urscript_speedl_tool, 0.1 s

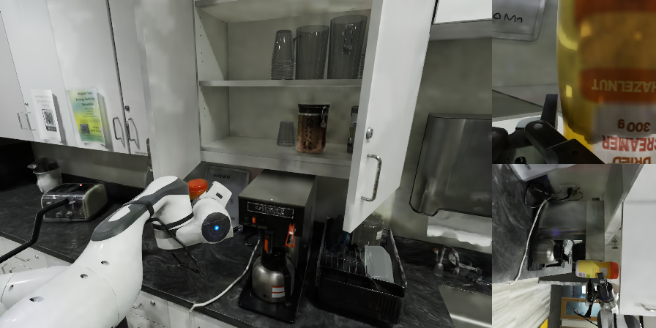R -169 381 800, -30 25 92, -95 3 -31, 75. Camera 778, 0 30 96, 100 0 0

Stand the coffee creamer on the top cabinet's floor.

speedl(in_tool([-0.187, -0.118, -0.064, 0.12, 0.01, 0.04]), a=5)
rq_move(153)
